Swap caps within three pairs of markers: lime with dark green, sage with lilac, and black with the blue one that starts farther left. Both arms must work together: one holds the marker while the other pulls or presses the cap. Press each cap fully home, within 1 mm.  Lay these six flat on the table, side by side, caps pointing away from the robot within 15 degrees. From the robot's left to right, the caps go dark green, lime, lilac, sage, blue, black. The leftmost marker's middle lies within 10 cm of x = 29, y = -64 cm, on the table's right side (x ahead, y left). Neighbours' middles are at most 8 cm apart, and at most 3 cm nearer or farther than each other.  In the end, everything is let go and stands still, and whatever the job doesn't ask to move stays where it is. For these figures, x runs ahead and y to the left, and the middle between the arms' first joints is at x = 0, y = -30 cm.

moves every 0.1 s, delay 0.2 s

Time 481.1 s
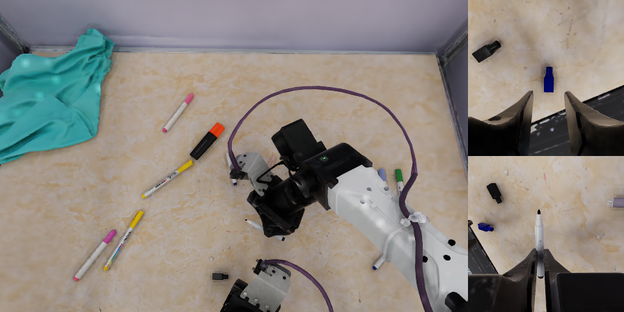C570 R516671272446582483540543581008 L505679232518592536587502451034

L499516500
L497515500
L498514500
L497514500
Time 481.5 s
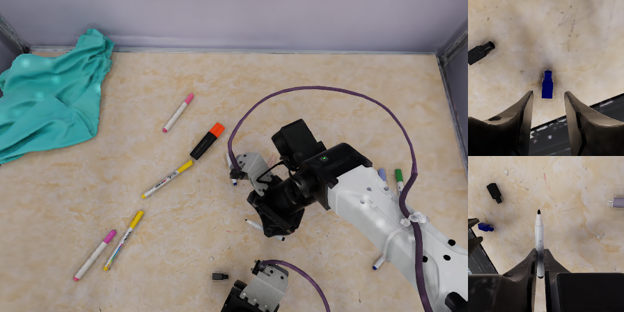C570 R516671272446582483540543581008 L505683232518592536588501453034

L497513500
L497513500
L497510500
L497508500
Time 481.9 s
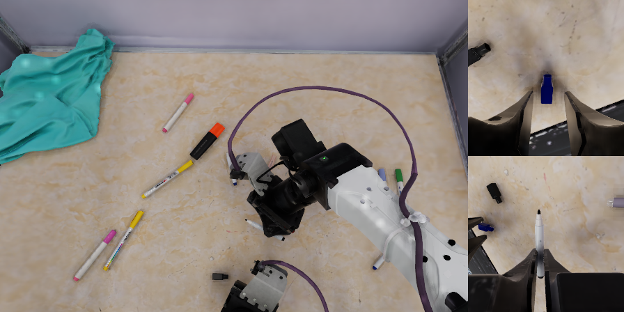C570 R516671272446582483540543581008 L505686232518592536589501454034

L496506500
L496506500
L496506500
L496506500
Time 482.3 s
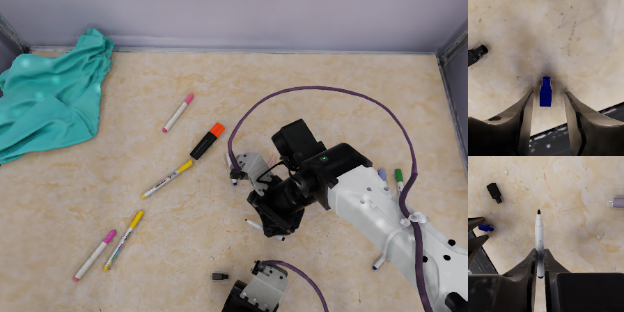C570 R516671272446582483540543581008 L506686232518591536589501454034

L495505500
L495506500
L495506500
L495505500
